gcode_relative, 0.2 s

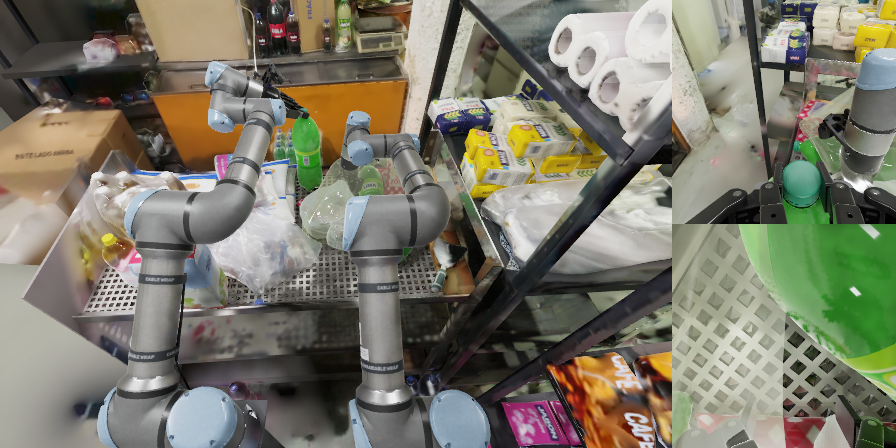R 812 -31 52, -5 15 -99, -72 -69 -7, 70. L 905 108 336, 26 -79 -56, -95 -31 0, 31. Camera -120 -25 940, 65 2 -76, 1 -100 -2

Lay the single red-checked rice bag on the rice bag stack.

T1 G91 G1 X0.0 Y0.0 Z0.0 A0.0 B0.0 C0.0 S70.3
T2 G91 G1 X0.8 Y-0.2 Z-0.4 A0.1 B-0.1 C0.1 S6.0
